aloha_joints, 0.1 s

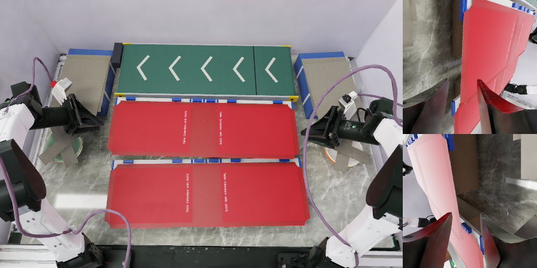R joints -24 115 75 -42 -58 0, 377 -319 98, 42 74 -52, -9 -53 -84, 41. L joints 23 115 83 -50 55 4, 390 331 118, 41 -72 -56, 6 -59 80, 40. Camera 6 6 914, 41 1 -91, 2 -100 0
[0.409, 2.010, 1.455, -0.867, 0.964, 0.068, 0.47, -0.422, 2.000, 1.304, -0.724, -1.021, 0.001, 0.47]

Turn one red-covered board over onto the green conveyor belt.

[0.428, 2.102, 1.418, -0.801, 1.141, 0.114, 0.46, -0.422, 2.029, 1.265, -0.628, -1.132, -0.009, 0.47]
